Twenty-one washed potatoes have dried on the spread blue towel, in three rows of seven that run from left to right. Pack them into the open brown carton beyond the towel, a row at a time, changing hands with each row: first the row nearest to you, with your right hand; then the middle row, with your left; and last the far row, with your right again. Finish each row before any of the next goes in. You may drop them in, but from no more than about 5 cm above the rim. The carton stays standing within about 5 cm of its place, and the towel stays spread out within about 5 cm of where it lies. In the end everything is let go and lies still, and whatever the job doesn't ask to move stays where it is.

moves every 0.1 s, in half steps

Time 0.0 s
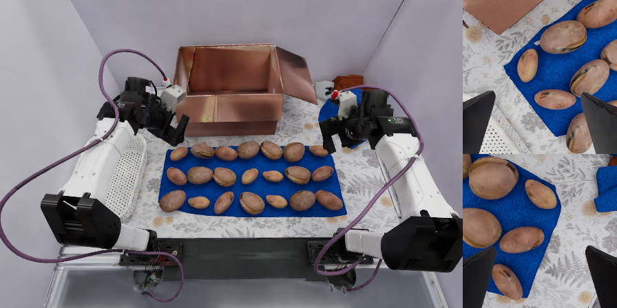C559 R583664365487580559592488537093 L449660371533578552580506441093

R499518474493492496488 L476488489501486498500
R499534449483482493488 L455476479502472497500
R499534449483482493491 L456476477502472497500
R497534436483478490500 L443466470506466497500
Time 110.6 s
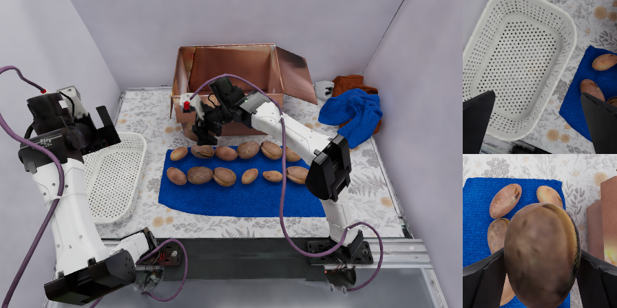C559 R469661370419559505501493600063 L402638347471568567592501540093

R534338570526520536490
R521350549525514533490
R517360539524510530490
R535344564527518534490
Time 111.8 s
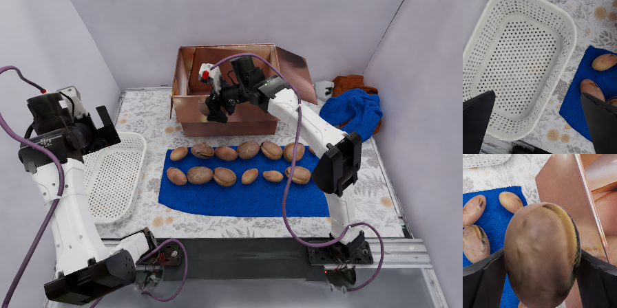C559 R478650385417551521520493598063 L402638347471568567592501540093

R522360534530512529490
R522362531531510527490
R519364527529508526490
R532356541531514527490
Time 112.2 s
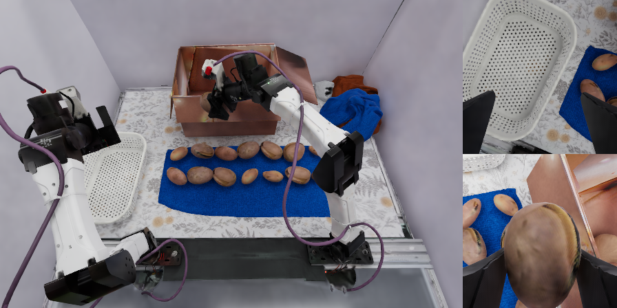C559 R480648388417549524524493597063 L402638347471568567592501540093

R529358538531512527490
R543354557530520529490
R537364549529516526490
R544354560530520529490
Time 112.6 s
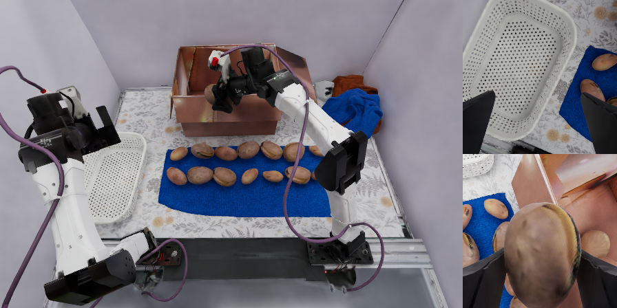C559 R484644393417547531531493595063 L402638347471568567592501540093

R533364547531516527490
R524378535527512525490
R535386548526518524490
R547384564525524526490
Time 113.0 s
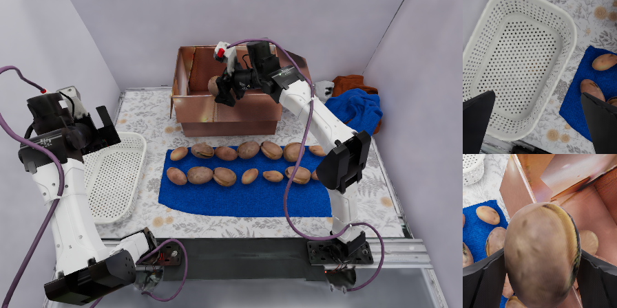C559 R487641397417544536537494593063 L402638347471568567592501540093

R560380580525530528490
R552382574527526525490
R550404577524528523490
R547424580519528523490
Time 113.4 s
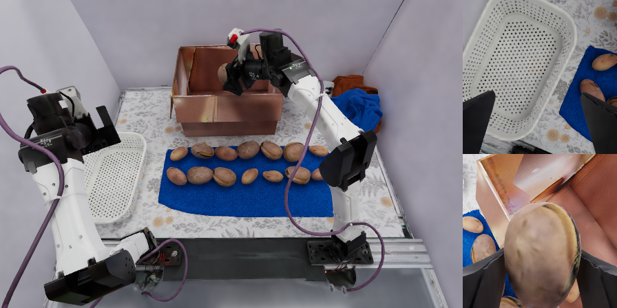C559 R495636405421539547549495587063 L402638347471568567592501540093

R546442584516530521490
R549466588511532518490
R547474582510530515490
R539470569513526514490
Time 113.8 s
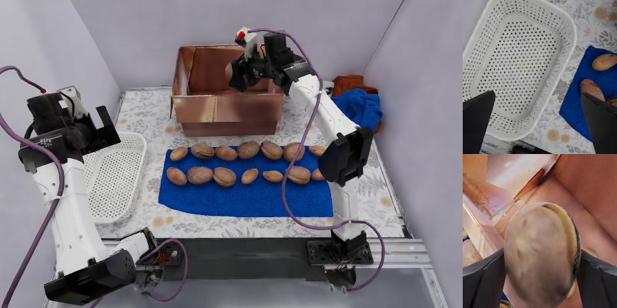C559 R501642414427541554560501580063 L402638347471568567592501540093

R528458555515520513490
R522456547518518513490
R519460543516514512490
R520466541516514512490
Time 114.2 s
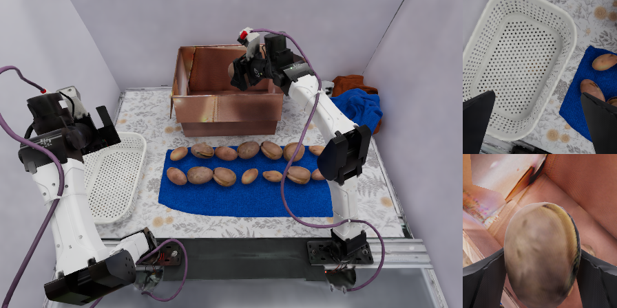C559 R502644417430541558565502576063 L402638347471568567592501540093

R519470539516512509490
R522472538514512508490
R520468537516510509490
R520466537516510509490
